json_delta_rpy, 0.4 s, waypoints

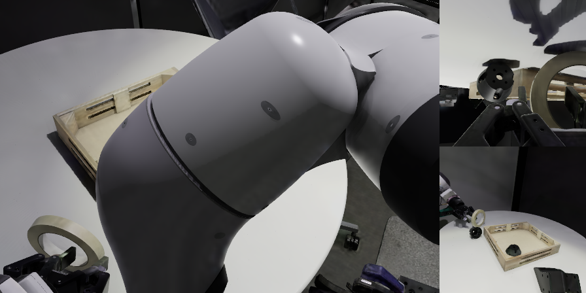R 585 124 55, 10 -86 -49, 99 12 -1, 44. Camera 250 410 650, 30 -67 -68, -91 -41 0

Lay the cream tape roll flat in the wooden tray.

{"arm": {"position": {"x": -5.5, "y": -5.2, "z": 2.4}, "rotation": {"roll": 0.7, "pitch": -0.1, "yaw": 1.1}, "grip": 0.48}}
